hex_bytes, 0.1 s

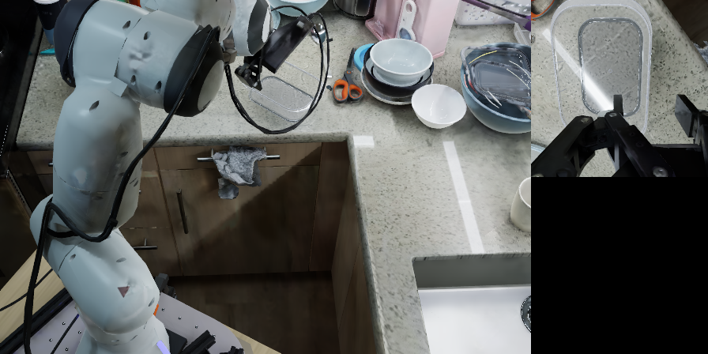R -2 1007 1024, 15 98 16, -59 22 -78, 52. Camera 1137, 0 81 59, 100 0 0

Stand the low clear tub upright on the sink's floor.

8048047FC800800800681
